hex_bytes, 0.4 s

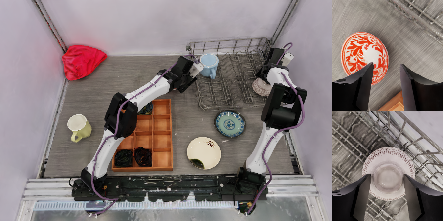R 496 880 674, 49 71 50, 72 0 -70, 52. L 56 868 652, 31 72 62, 64 32 -69, 40. Camera 965, -2 87 49, 100 2 0

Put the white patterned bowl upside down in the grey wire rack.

82C8278127E88228113117CB8108647FF80B7FC874
